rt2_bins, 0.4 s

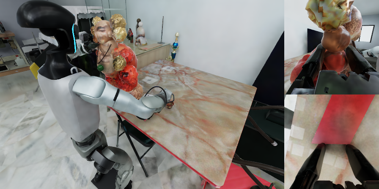R 275 -205 337, -7 41 -91, 99 13 -2, 44. L 297 155 671, 23 -90 36, -97 -23 3, 43. Camera -192 -468 854, 67 46 -58, 57 -82 0

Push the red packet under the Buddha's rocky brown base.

0 128 134 128 136 130 129 108 128 128 128 128 128 128 172
